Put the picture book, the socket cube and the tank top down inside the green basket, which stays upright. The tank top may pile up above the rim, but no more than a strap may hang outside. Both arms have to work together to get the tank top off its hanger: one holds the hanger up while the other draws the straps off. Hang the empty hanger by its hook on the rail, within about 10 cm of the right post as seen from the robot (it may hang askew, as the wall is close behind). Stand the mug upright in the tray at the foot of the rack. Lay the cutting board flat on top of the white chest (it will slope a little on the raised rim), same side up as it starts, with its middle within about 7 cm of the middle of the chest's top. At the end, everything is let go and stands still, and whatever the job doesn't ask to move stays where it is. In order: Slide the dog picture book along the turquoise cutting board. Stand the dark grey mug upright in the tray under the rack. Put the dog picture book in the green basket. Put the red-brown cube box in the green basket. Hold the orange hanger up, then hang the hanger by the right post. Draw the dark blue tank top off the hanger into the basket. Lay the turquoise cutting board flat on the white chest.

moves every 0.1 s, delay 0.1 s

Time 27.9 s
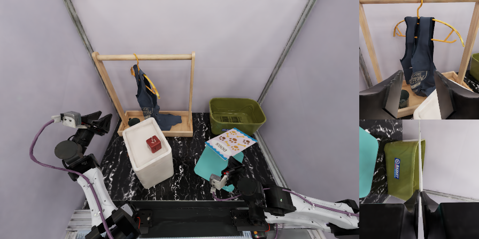C547 R557650328468525591492403523004 L418602356526466590596500472049

R507472508508501504496
R507473508507502504496
R507473507507502505496
R508473507507502505496
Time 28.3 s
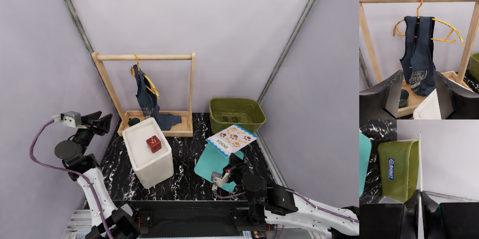C547 R558647330467523592490403521004 L418603356526466590596500472049

R508472506507502506496
R507473505507503506496
R506474503507503506496
R505475502507503506496
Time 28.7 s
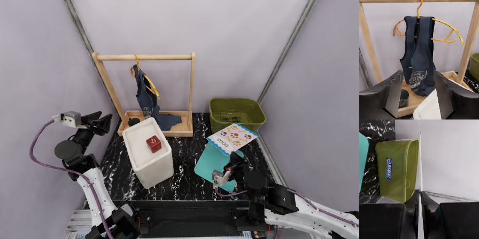C547 R558646331467522592490403520004 L418603356526466590596500472049

R506476502506503506496
R506476502506503506496
R506476502506504506496
R506477502506504506496
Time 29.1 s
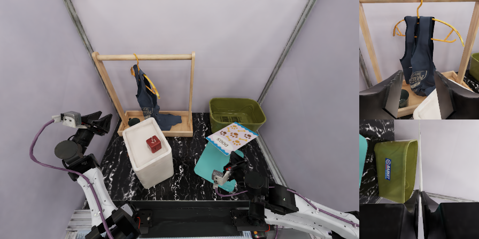C547 R558645331466521592490402519004 L418603356526466590596500472049

R506480502505504505496
R506486501503503504496
R505493501502503502496
R504498500
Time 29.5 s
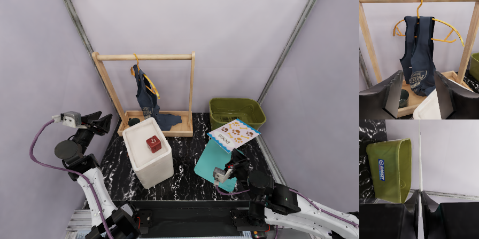C547 R559640331468515593496401515004 L418603356526466590596500472049

R501502500
R500503500
R499503500
R498503500
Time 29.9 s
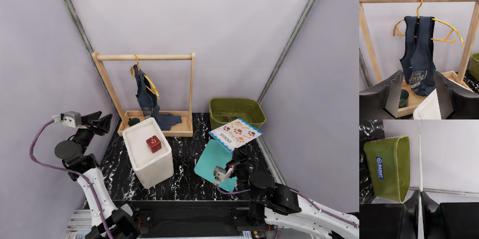C547 R560640332469515594497401514004 L418603356526466590596500472049

R498503500
R499503500
R498503500
R498503500
R499503500
R499503500
R499503500
R499503500
R499503500
R499503500
R502503515497503499496
R505503529496508500496
R508502542495511500496
R501496534497507502496
R497488534499505506496
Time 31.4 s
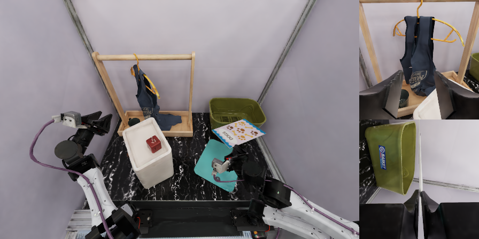C547 R565645342484524596493403523004 L418603356526466590596500472049

R498482535501506508496
R501481542501509508496
R502483536501508507496
R502485536501508507496
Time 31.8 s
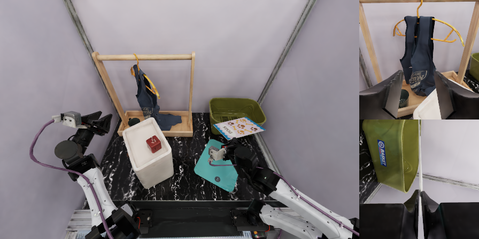C547 R565645354494530595494405529004 L418603356526466590596500472049

R503484537502509508496
R506480542502512509496
R505481535503510508496
R504483535503510508496
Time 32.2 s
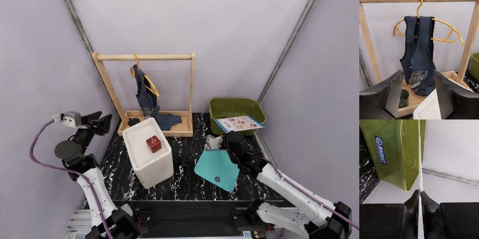C547 R567646366503535594498406535004 L418603356526466590596500472049

R506483536503511507496
R508483544502514507496
R508485535502512506496
R509488533501513505496
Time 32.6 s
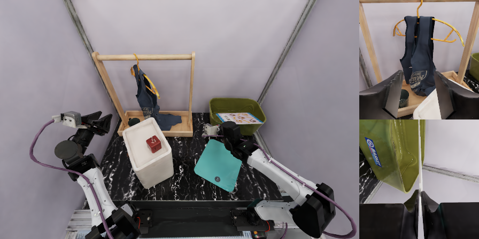C547 R568645379511537592504407537004 L418603356526466590596500472049

R512489532500514504496
R515487540499517504496
R514490531499515503496
R516493529498516502496
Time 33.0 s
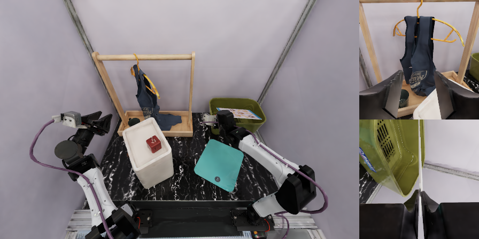C547 R569644392520540589511408539004 L418603356526466590596500472049

R516493528498516501496
R516491528499516501496
R518494531498517501496
R518498529496517500496
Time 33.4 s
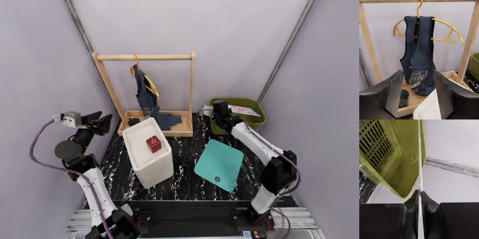C547 R571644403529544585516410541004 L418603356526466590596500472049

R518496531495517500496
R518499529494517500496
R519514520489513499496
R519527513484509498496
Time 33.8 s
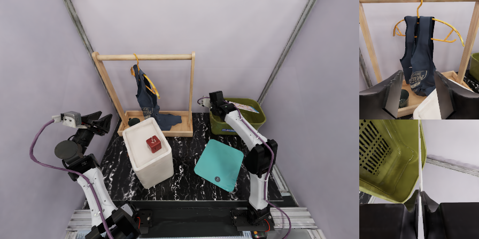C547 R573644417538548579523412542004 L418603356526466590596500472049

R517526500485506498496
R513531496484502498496
R510535494483499500496
R506528496486498501496
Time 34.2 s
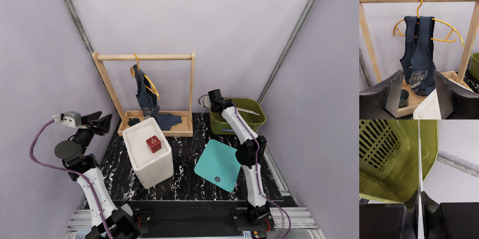C547 R577655419541559570522419555004 L418603356526466590596500472049

R506534499486497501496
R507539500484496501496
R505531499487496501496
R506532501488496501496
